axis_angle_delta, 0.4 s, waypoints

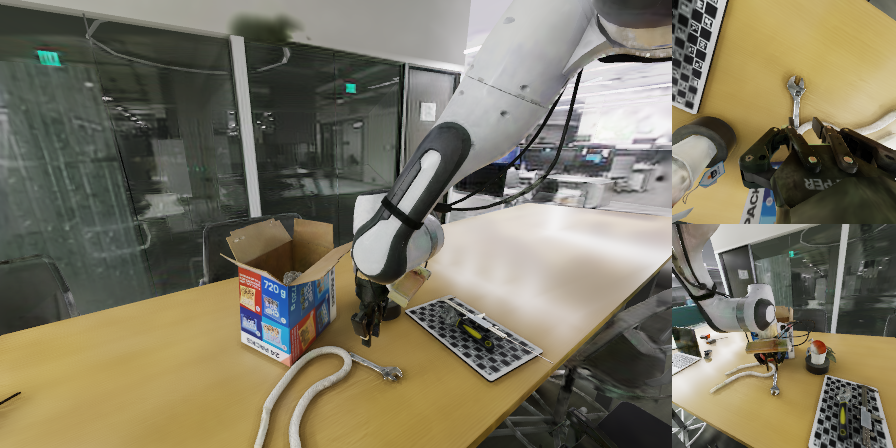R 520 149 88, 0 1 -100, -50 87 1, 38. Camera 65 431 531, 88 -38 -29, -41 -91 -3

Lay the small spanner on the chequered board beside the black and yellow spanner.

position: 0.1 0.0 -7.6; rotation: -0.43 -0.38 0.82 0.9; gripper: 3.8
